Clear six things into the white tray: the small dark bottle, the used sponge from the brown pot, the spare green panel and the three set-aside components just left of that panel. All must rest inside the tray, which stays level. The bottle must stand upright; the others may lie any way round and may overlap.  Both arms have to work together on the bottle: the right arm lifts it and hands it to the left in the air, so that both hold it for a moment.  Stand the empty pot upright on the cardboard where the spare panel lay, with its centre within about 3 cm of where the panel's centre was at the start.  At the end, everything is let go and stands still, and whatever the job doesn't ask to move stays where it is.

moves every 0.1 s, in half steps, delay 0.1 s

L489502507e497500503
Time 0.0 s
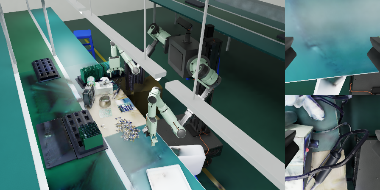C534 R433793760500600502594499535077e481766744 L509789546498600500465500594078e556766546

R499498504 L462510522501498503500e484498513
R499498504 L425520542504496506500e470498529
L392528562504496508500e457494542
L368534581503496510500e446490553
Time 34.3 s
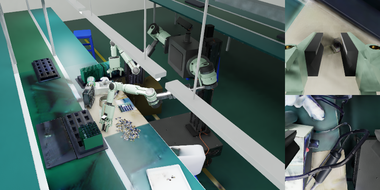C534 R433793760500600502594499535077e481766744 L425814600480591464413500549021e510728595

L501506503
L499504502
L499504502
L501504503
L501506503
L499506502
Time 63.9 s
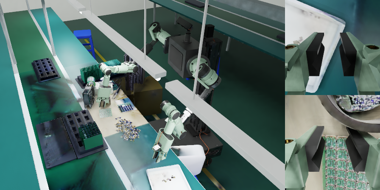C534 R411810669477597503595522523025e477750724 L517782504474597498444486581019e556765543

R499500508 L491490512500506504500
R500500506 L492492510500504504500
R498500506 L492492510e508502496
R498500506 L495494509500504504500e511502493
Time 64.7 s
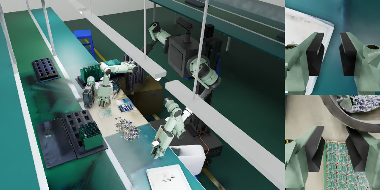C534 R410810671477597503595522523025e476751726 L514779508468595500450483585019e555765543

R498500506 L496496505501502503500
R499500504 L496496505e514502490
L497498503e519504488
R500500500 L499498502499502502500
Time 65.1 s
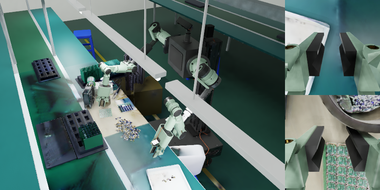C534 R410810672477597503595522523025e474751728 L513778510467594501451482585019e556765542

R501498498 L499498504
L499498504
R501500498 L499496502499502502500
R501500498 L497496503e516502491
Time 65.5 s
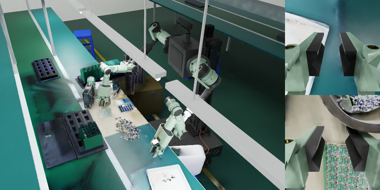C534 R410810672477597503595522523025e474751728 L512777510466594501452482586019e557765541

R501500496 L497498503e519502488
L499498502
R501498498e492498505 L499498504499502502500
R499498497e490498505 L497498503
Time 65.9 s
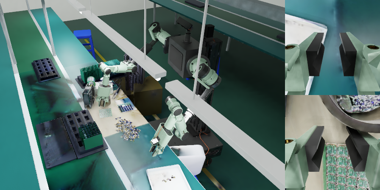C534 R410810671477597503595522523025e474751727 L512777511465594501453481586019e559766540

R499500497 L499498504
L499498504501502503500e518500487
R501498498 L497498501e523502483
hold
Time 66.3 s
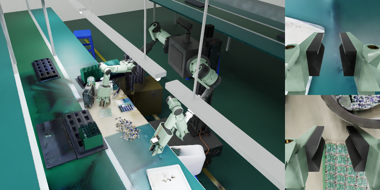C534 R410810671477597503595522523025e473751728 L511776512463593502455480587019e560766539

hold
hold
hold
L494502504500502500500e499500502
L476506512499512502500e498502506
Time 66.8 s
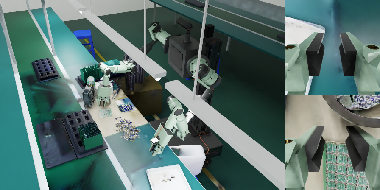C534 R410809671477597503595522523025e473751728 L511776511463593502455480587019e562766538

L454512526500524506500e497504509
L431518543501534509500e496508516
L411524561501544513500e495510519
L399530582503552516500e493512525
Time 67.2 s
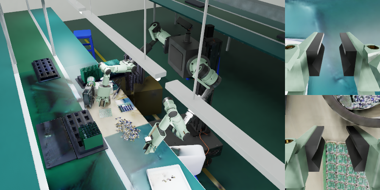C534 R410809671477597503595522523025e473751728 L502778517460591508471479593019e561766540

L392534603505556521500e491512529
L385534621507558526500e492514533
L384532640511558528500e489512534
L388530657513556533500e489512536
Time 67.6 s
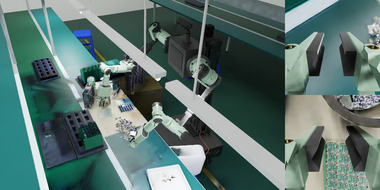C534 R410809671477597503595522523025e473751728 L474786542453582533523476594019e559770547

L395526668517550536500e493516542
L404522673518546537500e491514541
L411518670520540539500e491512541
L420516664522530538500e494514545
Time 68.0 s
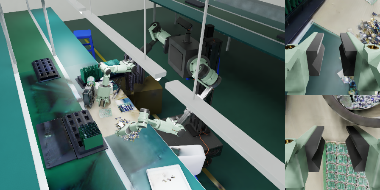C534 R410809671477597503595522523025e473751728 L452791578450562560563479574019e557772556

L428516655521520536500e494512545
L435518640520514533500e494510545
L441522623517508530500e493508542
L448524606514500526500e495508541
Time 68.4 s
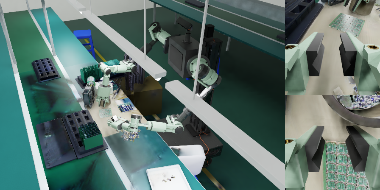C534 R410809671477597503595522523025e473751728 L436795610446538575578490561019e555775565

L456530590511496521500e499508538
L461536575507494515500e498506535
L467538560504490512500e497504531
L474536546503490510500e499504525
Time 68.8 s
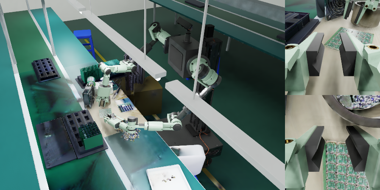C534 R410809671477597503595522523025e473751728 L427800627440524576578498563019e554776573

L481534534500492506500e499502521
L487526523499494504500e496500516
L493516512e498500510
L498506506e499500504
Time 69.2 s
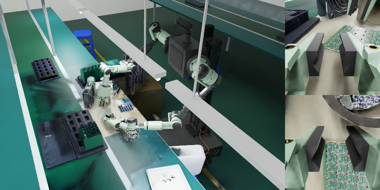C534 R410809671477597503595522523025e473751728 L423808635434521572574503567019e554777577

hold
hold
hold
hold
R501504498 L499506504500500500481
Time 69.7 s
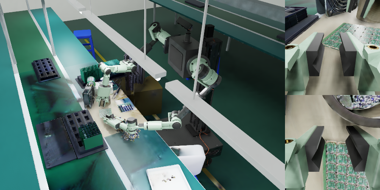C534 R410809671477597503595522523025e473751728 L423809636434521572574502567019e554777578

R501506498 L497510508500500500481
R500506500 L497508508500500500491
R500506500 L497506508
R501506498 L497508508
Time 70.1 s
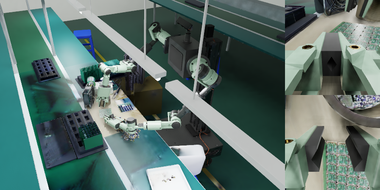C534 R410810671477597503595522523025e473751728 L422810637434521572574503567000e553776578

R501504498 L498508506e495496490
R500506500 L499506504e497496486
R498506499 L500504500
R500506500 L500504500
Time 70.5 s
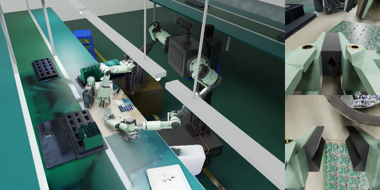C534 R410811670477597503595522523025e474751728 L422811638434521572574502567000e553776578

R500506500 L500504500
R500506500 L500504500
R501504498
R500504500 L500504500
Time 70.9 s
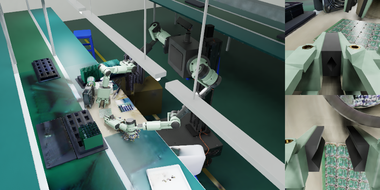C534 R410812670477597503595522523025e474751728 L422812638434521572574503567000e552775577

R500504500 L500506500e499496487
R500504500 L500504500e497496484
R500504500 L501504498
L500504500
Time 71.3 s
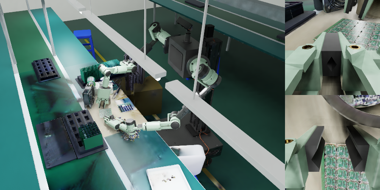C534 R410813670477597503595522523025e474751728 L422813639434520572574502567000e552775576

R500502500 L500506500
R500504500e493500508 L500506500
Re493500508 L500506500
R500502500 L501506498
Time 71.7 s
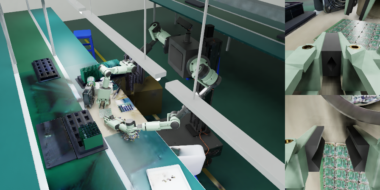C534 R410814670477597503595522523025e473751728 L421813639434520572574502567000e551775576

R500504500 L501504498
R500504500
Le499496487
Le499496487
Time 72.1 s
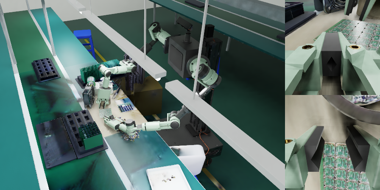C534 R410814670477597503595522523026e473751728 L421813639434520572574502567000e551775576

hold
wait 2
L501502503
R499502497 L501500503
R500502496 L503500503
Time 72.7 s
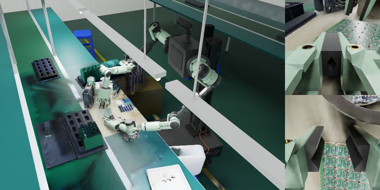C534 R410814670477597503595522524026e473751728 L421813639434520572574502567000e551774575

R500502496 L502502505
R500502496 L502502505
R500502496 L500500504
R500502496 L502502505
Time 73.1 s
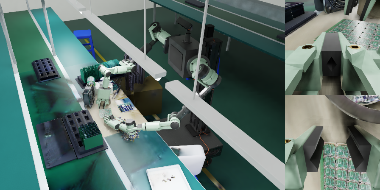C534 R410814670477597504595522524027e473751728 L421813639433520572574503568000e552774575

R500502496 L502502507
R500502496 L500500504
R500502496 Le498496489
R499502497 Le498496489
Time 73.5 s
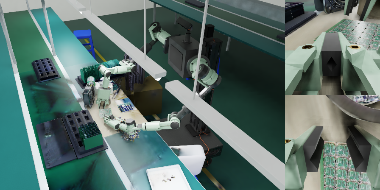C534 R410814670477597504595522524027e473750728 L421813639433520571573503568000e552774575

hold
R500502496 L501502503
R500502496 L503502503
R499502497
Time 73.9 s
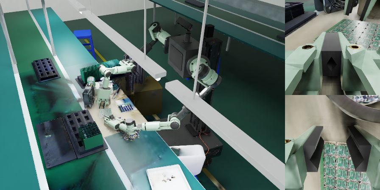C534 R410814670477597504595522524027e473750728 L421813639433520572573502568000e551774574

R500502496
R500502496
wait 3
R499502497
R500502496
R499502491
R498502493
R500502494
R500502494
R500502496
R500502494
R498502493
R500502496
R500502496
R500502494
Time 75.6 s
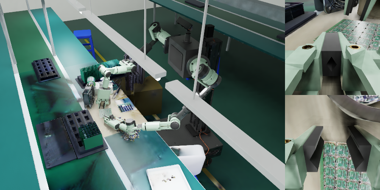C534 R410814670477597505595522524027e473750727 L421813639433520571573503568000e551774574

R500502494
R498502495
R500502494
R500502494
R498502495
R500502494 L499492504
R500502494 L495484502
R500502496 L497482503506500496500
R500502496 L499482502512498492500
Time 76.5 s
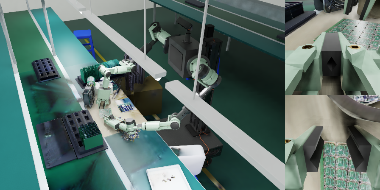C534 R410814670477597505595522524027e473750727 L421813639433521572573502568000e551774573

R500502494 L499484502517496483500
R500502494 L497486501524494477500
R498502495 L497486501524494477500
R500502494 L499486504524496477500
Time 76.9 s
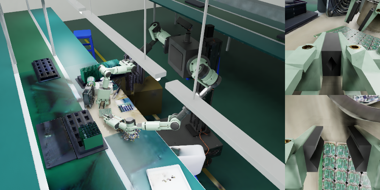C534 R410814670477597505595522524027e473750727 L421810639434520572569481569000e551773572

R500502494 L499488504523496479500
R500502496 L499486504524494477500
R500502494 L498488506524494477500
R500502494 L500488506523494479500
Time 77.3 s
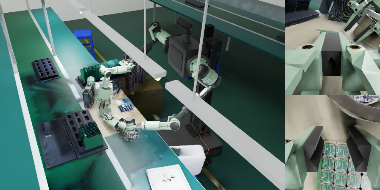C534 R410814670477597505595522524027e473750727 L420807639434519573561457567000e551773570

R500502496 L500488506525494477500e495492485
R500502496 L500490506525496477500e493492485
R500502494 L500490506524496477500
R500502494 L499488508524494477500
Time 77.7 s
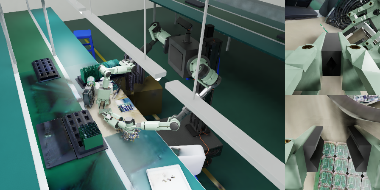C534 R410814670477597505595522524027e473750727 L420805640434516573548435558000e550772569

R498502495 L501490509524494477500
R498502495 L501490509524496477500
R500502494 L500492511524496477500
R500502494 L500492511524494477500
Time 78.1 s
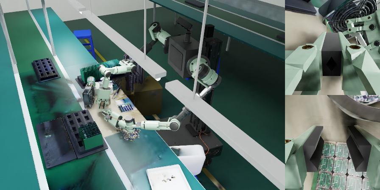C534 R410814670477597505595522524027e473750727 L419802641433515573532417546000e550772568

R500502494 L502492511524494477500
R500502496 L502492511524496477500
R500502496 L502492511524496477500
R500502494 L501490513524494477500
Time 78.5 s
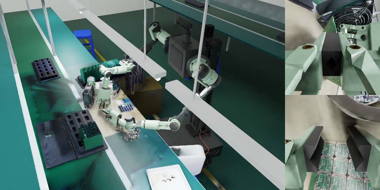C534 R410814670477597505595522524027e473750727 L419800643433513573514406530000e550771568

R500502494 L501492513524494477500
R500502496 L502494511524494477500
R498502495 L502496507513498488500
R500502494
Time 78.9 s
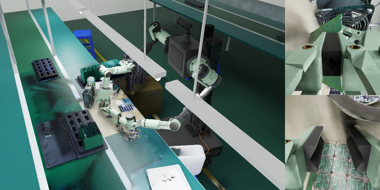C534 R410814670477597505595522524027e473750727 L420799646432512573497401514000e550772567

R500502494
R500502496
R500502496
R500502494
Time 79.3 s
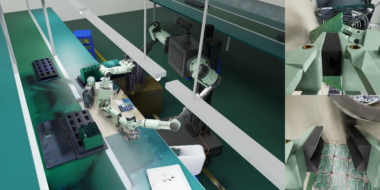C534 R410814670477597505595522524027e473750727 L420799646433512573497401513000e550771567

R500502494
R498502495
R498502495
R500502494
R500502494
R500502496
R500502496
R500502494 L499494502500500500514
R500502494 L499488504500500500514
R500502496 L499486502500500500524
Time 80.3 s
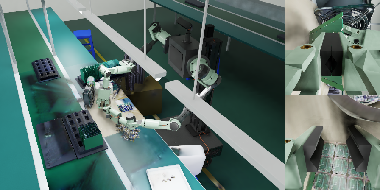C534 R410814670477597505595522524027e473750727 L420798646433512573497401513005e550771567

R500502496 L497486501500500500515
R498502493 L497488503500498500521
R500502494 L496488505500498500514
R500502494 L499492502500500500509
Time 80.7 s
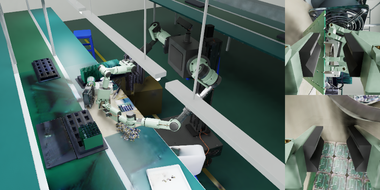C534 R410814670477597505595522524027e473750727 L419795647432512573497401513028e550771566

R500502496
R500502496 L498504506486500497500
R500502494 L498506512474500495500
R498502493 L497500508479502499500
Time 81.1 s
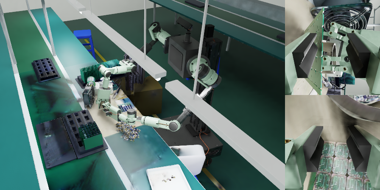C534 R410814670477597505595522524027e473750727 L419795648432516572494402516035e549769563

R498502495 L497502503481502499500
R500502496 L495504507478500496500
R500502494 L495500507477500500500
R500502494 L496498500483502505500
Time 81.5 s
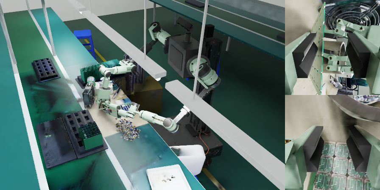C534 R410814670477597505595522524027e473750727 L419796651434530569490406532035e538755551

R500502496 L497504501484500503494
R500502496 L502510505484500496494
R500502494 L502508505484500496495
R500502496 L500504504486500497500
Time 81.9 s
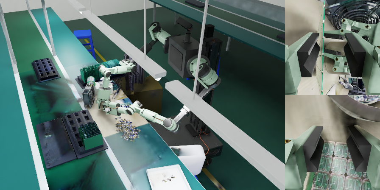C534 R410814670477597505595522524027e473750727 L419797651434538565490410542030e539757553

R500502496 L500502504490500498500
R500502494 L499504502492500499488
R500502496 L499504502492500499488
R500502496 L499504502490500498492
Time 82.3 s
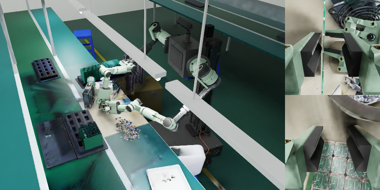C534 R410814670477597505595522524027e473750727 L419798652435544562489414550025e539758557

R500502494 L499504502490500498500
R500502494 L499504502492500497500
R500502496 L499502502492500497500
R500502496 L499502502492500499500
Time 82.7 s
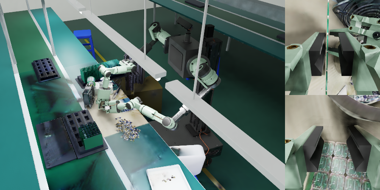C534 R410814670477597505595522524027e473750727 L419799652436550558487418556015e537758559

R500502494 L500502500496500500484
R500502494 L501504498498500499484
R500502496 L501504498500500500493
R500502496 L500500500
